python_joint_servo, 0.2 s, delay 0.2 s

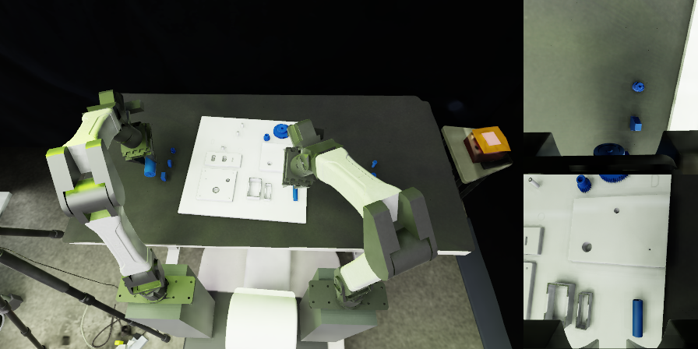R joints 23 85 57 -35 -2 25, 279 -100 83, 40 22 -89, 3 -97 -22, 28. L joints 17 106 80 -46 11 5, 361 329 70, 34 -10 -94, 15 -97 16, 30. Camera -172 -42 878, 52 3 -85, 3 -100 -1
right.servo_j([0.410, 1.478, 0.999, -0.618, -0.038, 0.443])
right.gripper.move(0.028)
left.servo_j([0.295, 1.846, 1.389, -0.810, 0.199, 0.083])
left.gripper.move(0.030)

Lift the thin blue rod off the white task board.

right.servo_j([0.470, 1.523, 0.943, -0.608, 0.145, 0.440])
left.servo_j([0.316, 1.875, 1.342, -0.707, 0.081, 0.141])
left.gripper.move(0.000)
